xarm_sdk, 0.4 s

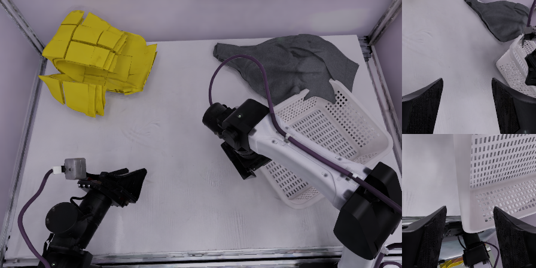R 266 -122 124, 16 -30 -94, 46 -82 34, 62. L 248 201 161, 90 -39 -17, -22 -76 61, 64. Camera 35 32 856, 40 0 -92, -3 -100 -1
right.set_servo_cartesian([265.8, -122.1, 124.1, 160.4, 0.3, 28.9])
right.set_gripper_position(604)
left.set_servo_cartesian([248.2, 201.3, 161.4, 105.3, -50.9, 54.6])
left.set_gripper_position(620)

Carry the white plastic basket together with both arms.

right.set_servo_cartesian([276.1, -178.6, 149.7, 167.7, -5.6, 28.4])
right.set_gripper_position(617)
left.set_servo_cartesian([250.4, 149.7, 163.2, 120.0, -44.6, 47.8])
left.set_gripper_position(615)
